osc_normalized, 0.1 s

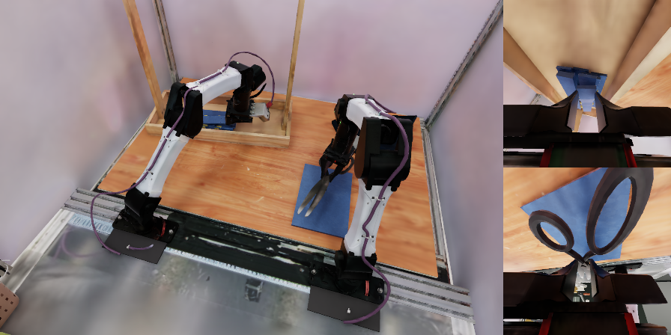R 294 -208 79, -14 5 -99, -32 -95 0, 25. L 481 189 65, 19 16 -97, -96 -16 -21, 36. Camera -325 -133 810, 61 18 -77, 28 -96 0

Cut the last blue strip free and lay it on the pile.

[0.000, 0.000, 0.000, 0.000, 0.000, 0.000, 1.00, 0.001, 0.001, 0.006, 0.000, 0.000, 0.000, 0.55]
